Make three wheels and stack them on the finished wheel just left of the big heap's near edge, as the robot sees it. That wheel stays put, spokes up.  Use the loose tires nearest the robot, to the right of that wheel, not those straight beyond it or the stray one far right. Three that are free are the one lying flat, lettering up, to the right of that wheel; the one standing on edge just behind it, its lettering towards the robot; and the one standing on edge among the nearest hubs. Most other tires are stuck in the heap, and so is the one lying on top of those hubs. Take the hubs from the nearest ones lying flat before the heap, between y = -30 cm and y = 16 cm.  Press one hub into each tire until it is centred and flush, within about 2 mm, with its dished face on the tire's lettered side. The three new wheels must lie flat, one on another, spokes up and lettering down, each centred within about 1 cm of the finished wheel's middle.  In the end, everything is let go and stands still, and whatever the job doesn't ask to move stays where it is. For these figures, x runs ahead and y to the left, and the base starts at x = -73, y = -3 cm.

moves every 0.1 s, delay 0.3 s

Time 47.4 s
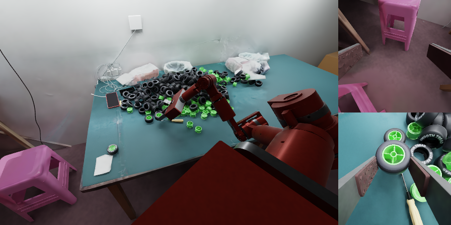C542 R489640395440578518530501595044e578620348 L340686260448565555573501568094e422638164 E458542

R474502508501500501490
R474503507
R482505506
R488506504
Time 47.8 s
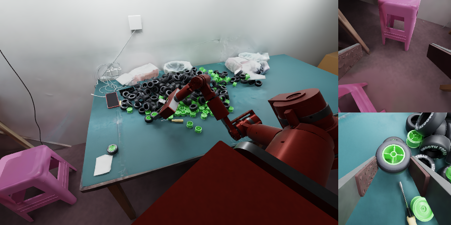C542 R481641397440577519530501595044e572620349 L340686260448565555573501568094e422638164 E458542

R494507501
R498507500
R500506500
R500504500
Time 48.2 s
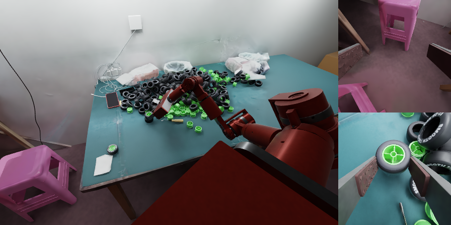C542 R474644400439577519530500595044e566619350 L340686260448565555573501568094e422638164 E458542

R500502500
hold
hold
hold
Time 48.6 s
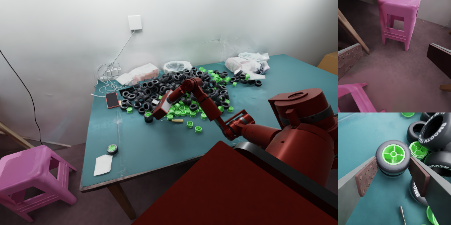C542 R473645400438576519530500595044e566620349 L340686260448565555573501568094e422638164 E458542

R501501500500501500516
R500500500500501500516
R501501500500500500512
hold
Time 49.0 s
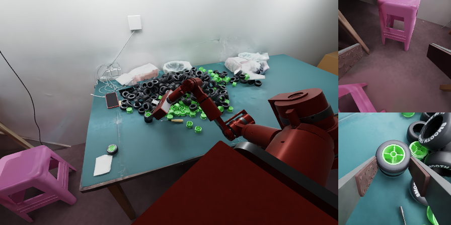C542 R473645400438576519530500595044e566620349 L340686260448565555573501568094e422638164 E458542

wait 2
R502496499
R504493498
R510487499500502499500
R516483501500503499500
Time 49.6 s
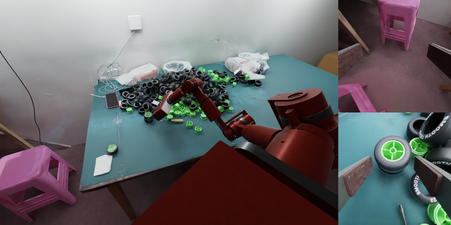C542 R474646400439577520531500595060e567620349 L340686260448565555573501568094e422638164 E458542

R520488506499506498500
R522492511498510496500
R517500512499510496500
R511507512499509497500
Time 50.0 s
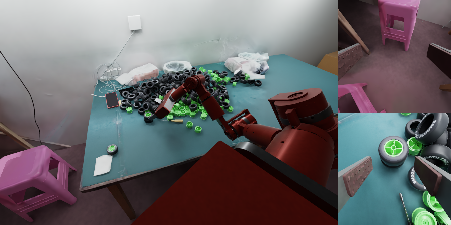C542 R478641399441578521534500594060e568619350 L340686260448565555573501568094e422638164 E458542

R505508507499504498500
R500506502
R499502500
hold
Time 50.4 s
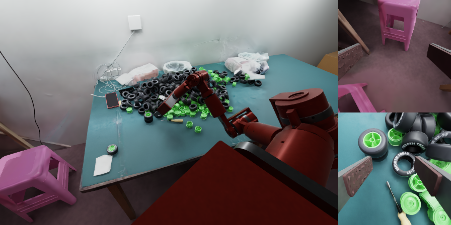C542 R485641404447581527546500589060e569618351 L340686260448565555573501568094e422638164 E458542

hold
hold
R500502500500500501469
R499503501500500501469
R498505501500500500485
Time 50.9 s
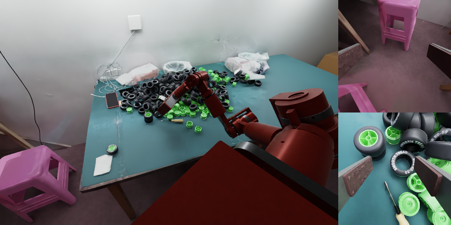C542 R485642405448581527547500588060e569618351 L340686260448565555573501568094e422638164 E458542

R497506501
R497509502
R496511502
R496512502
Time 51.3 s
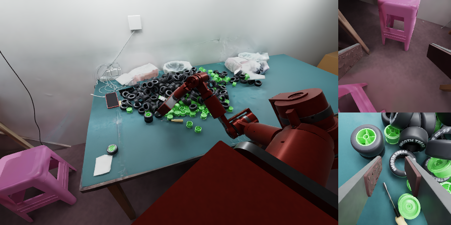C542 R485644405448581527547500588032e569619350 L340686260448565555573501568094e422638164 E458542

R496512502
R497509501
R498506501
R499502501
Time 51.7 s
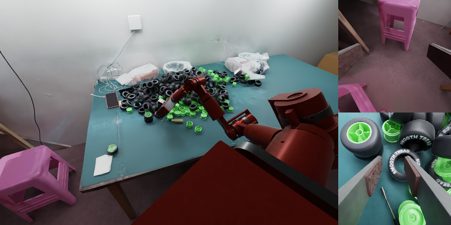C542 R483648406448581527547500588031e569620349 L340686260448565555573501568094e422638164 E458542

hold
hold
hold
R500500500500500500493
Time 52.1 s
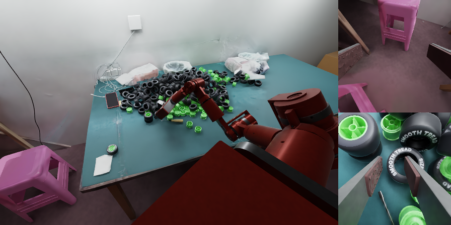C542 R482651407448581527547500588031e569620348 L340686260448565555573501568094e422638164 E458542

R500500500500500500493
R500500500500500500487
R500500500500500500487
R500500500500500500489
R500500500500500500491
R500500500500500500493
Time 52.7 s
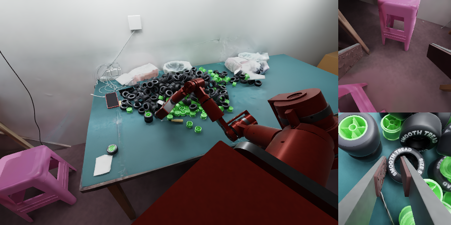C542 R482651407448581527547500588017e569620348 L340686260448565555573501568094e422638164 E458542

R500500500500500500494
R500499500500500500495
R500499500500500500495
R500497499
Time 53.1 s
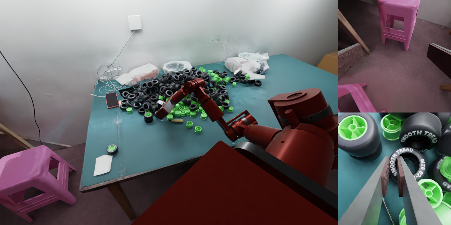C542 R482651407448581527547500588009e569620349 L340686260448565555573501568094e422638164 E458542

R500495498
R503487496
R506479493500501500492
R515476492495506503492
R523477491491511507492
R533484492485519511492
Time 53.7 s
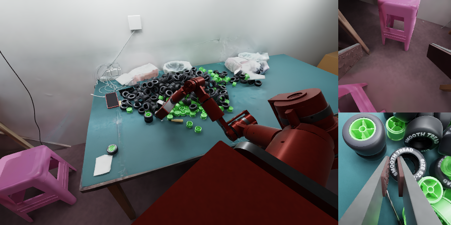C542 R483648404448581527546500589009e569620349 L340686260448565555573501568094e422638164 E458542

R540491492478525514492
R544496492473528515492
R547499492470530515492
R547499493469530515492
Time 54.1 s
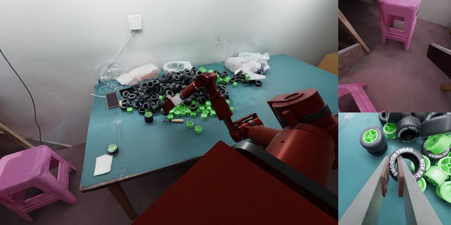C542 R494639401443578524564523574009e575621347 L340686260448565555573501568094e422638164 E458542

R547499493468530514492
R547500492466528513492
R547500492465527513492
R547499493464527511492
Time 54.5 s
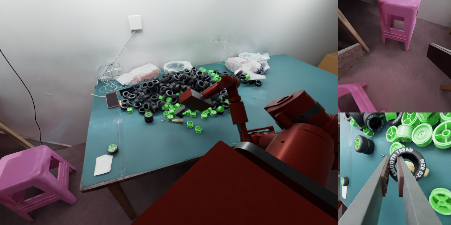C542 R514638398435574518576562519009e584625339 L340686260448565555573501568094e422638164 E458542

R546498493463526509492
R546498493462525508492
R546499493461525507492
R539503494462523505492
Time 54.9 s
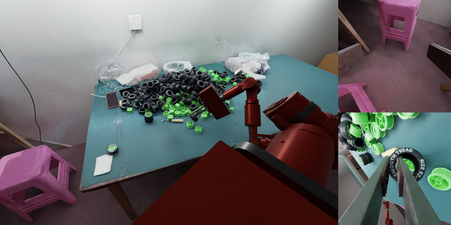C542 R532638394428569509561568459009e590626335 L340686260448565555573501568094e422638164 E458542

R533508495464520504492
R521515497473515502492
R511519499480511501492
R504517499487506501492
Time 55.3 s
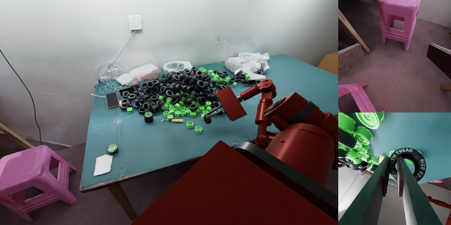C542 R550638391422563498529533410009e597622337 L340686260448565555573501568094e422638164 E458542

R501514499494503500492
R500509500
R500504500
hold
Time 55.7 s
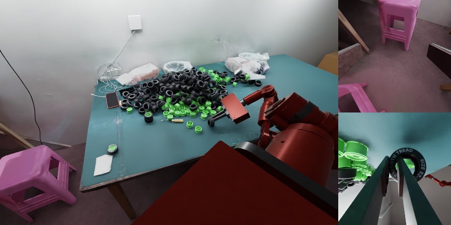C542 R557646390420559492511501401009e599621337 L340686260448565555573501568094e422638164 E458542

hold
hold
hold
R500500500500500500521
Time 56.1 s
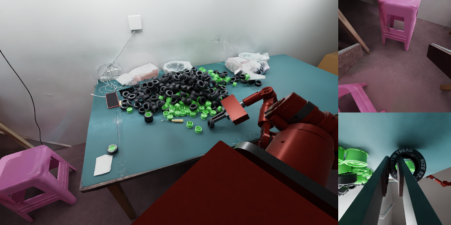C542 R557648390420559492510500400009e599621336 L340686260448565555573501568094e422638164 E458542

R500500500500500500521
R500500500500500500510
hold
hold
hold
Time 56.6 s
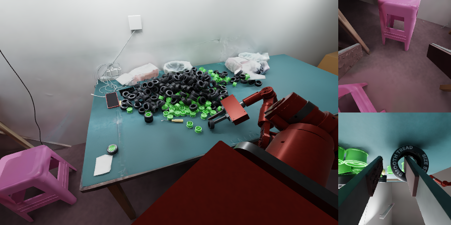C542 R557648390420559492510500400030e599621336 L340686260448565555573501568094e422638164 E458542

R502499500
R504497501
R508495501
R512493501
R514491501502498499500
R514490501504497498500
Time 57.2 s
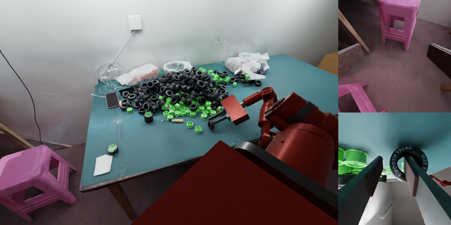C542 R557648390420559491510499400030e600621336 L340686260448565555573501568094e422638164 E458542

R510490497512491494500
R505489494519485489500
R500489492524477484500
R496489491529470481500
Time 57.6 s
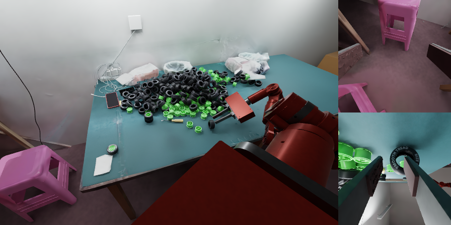C542 R564644391422562492514505401030e604618338 L340686260448565555573501568094e422638164 E458542

R495491494528465480500
R494493495525463479500
R493494498521461479500
R493495500518459478500
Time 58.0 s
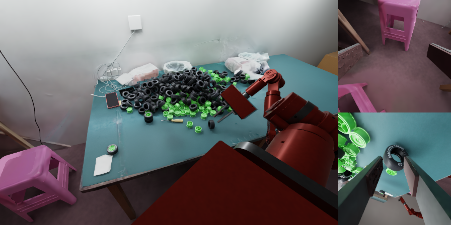C542 R564639387443582493555531423030e606616340 L340686260448565555573501568094e422638164 E458542

R493497499514458477500
R491497500511457477500
R491497500506457477500
R491497501503457477500e470481529
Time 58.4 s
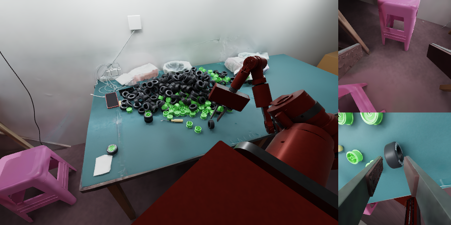C542 R560637386477597495596522482030e605609350 L340686260448565555573501568094e422638164 E458542

R490498501499457477500e467481526
R490500500495457476500
R490500501491459476500
R490501500487460475500
